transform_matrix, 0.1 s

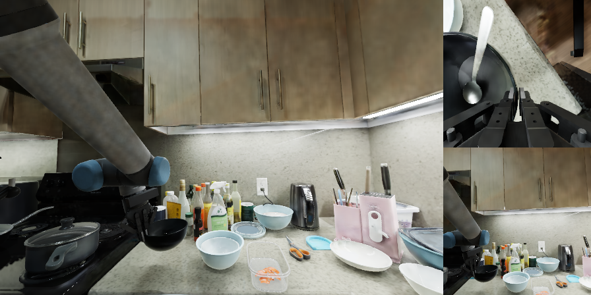R 402 296 145, 20 -7 -98, -97 13 -21, 6. Camera 62 -241 398, 85 53 7, 53 -85 -3
matrix: -0.140 -0.969 0.202 0.402 -0.989 0.129 -0.067 0.296 0.039 -0.209 -0.977 0.145; gripper: 0.006

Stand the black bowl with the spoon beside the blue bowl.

matrix: -0.140 -0.970 0.197 0.402 -0.989 0.129 -0.069 0.296 0.041 -0.204 -0.978 0.120; gripper: 0.000
